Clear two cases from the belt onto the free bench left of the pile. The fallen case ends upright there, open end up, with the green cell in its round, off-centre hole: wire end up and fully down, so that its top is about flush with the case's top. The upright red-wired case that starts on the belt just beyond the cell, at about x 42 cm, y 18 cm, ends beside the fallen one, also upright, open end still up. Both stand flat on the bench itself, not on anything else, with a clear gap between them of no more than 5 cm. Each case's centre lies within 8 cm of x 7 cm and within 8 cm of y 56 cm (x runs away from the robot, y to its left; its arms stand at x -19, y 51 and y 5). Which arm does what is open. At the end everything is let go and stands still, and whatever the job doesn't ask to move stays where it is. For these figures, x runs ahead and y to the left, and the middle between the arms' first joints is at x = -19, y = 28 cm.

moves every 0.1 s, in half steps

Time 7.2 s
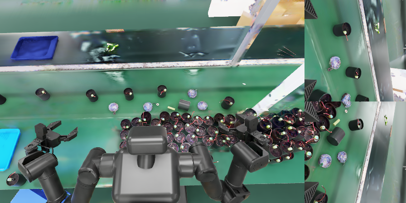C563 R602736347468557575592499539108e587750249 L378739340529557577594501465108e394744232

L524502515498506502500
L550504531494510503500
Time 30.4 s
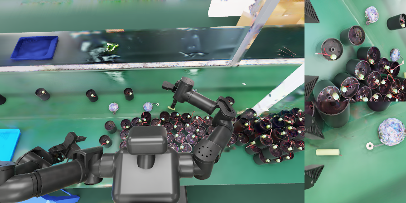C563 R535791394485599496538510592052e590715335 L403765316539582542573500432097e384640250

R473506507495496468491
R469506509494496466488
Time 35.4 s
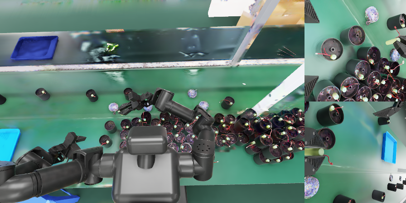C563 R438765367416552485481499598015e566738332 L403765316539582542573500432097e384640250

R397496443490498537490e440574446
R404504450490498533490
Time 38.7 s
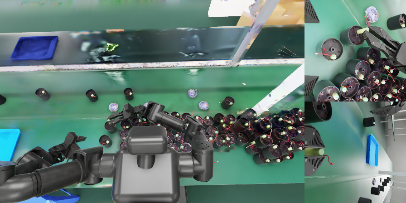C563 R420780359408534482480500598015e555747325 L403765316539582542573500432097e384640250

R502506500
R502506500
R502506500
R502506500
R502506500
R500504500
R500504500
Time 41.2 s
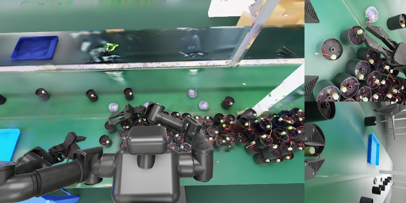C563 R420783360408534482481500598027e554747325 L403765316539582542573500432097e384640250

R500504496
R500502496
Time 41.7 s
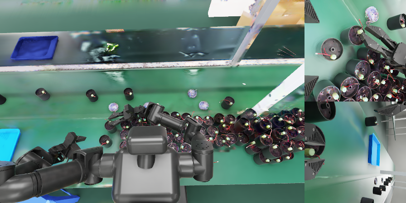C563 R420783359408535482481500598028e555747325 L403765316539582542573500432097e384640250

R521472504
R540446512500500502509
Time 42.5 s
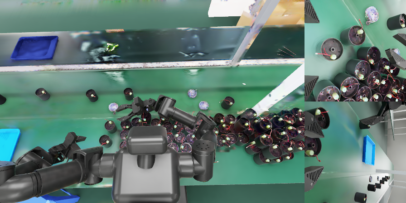C563 R437764362408534482481500598059e571741327 L403765316539582542573500432097e384640250

R506490503
hold
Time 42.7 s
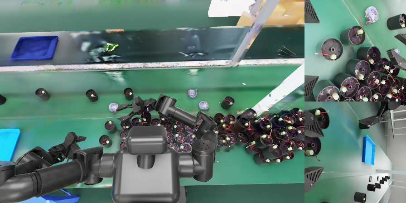C563 R437764362408535482481500598060e572741327 L403765316539582542573500432097e384640250

hold
hold
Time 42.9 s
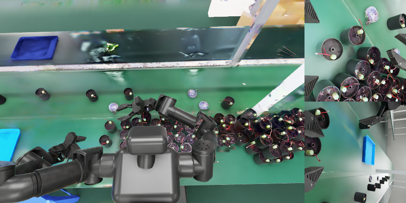C563 R437764362408535482481500598060e572741327 L403765316539582542573500432097e384640250

hold
hold
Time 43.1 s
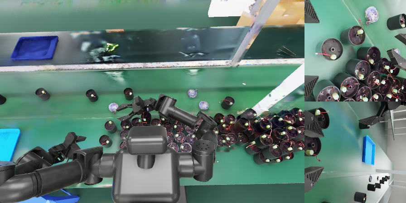C563 R437764362408535482481500598060e572741327 L403765316539582542573500432097e384640250

hold
hold
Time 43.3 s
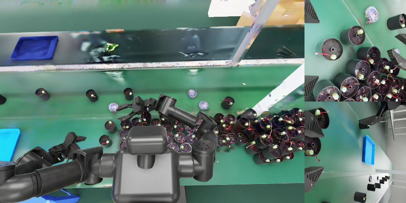C563 R437764363408535482481500598060e572741327 L403765316539582542573500432097e384640250

hold
hold
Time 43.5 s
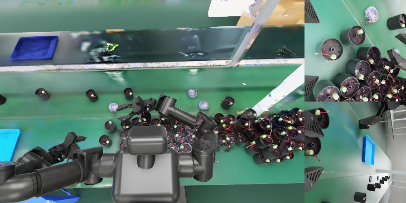C563 R437764363408535482481500598060e572741327 L403765316539582542573500432097e384640250

hold
hold
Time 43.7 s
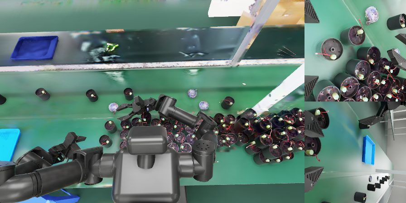C563 R437764363408535482481500598060e572741327 L403765316539582542573500432097e384640250

done
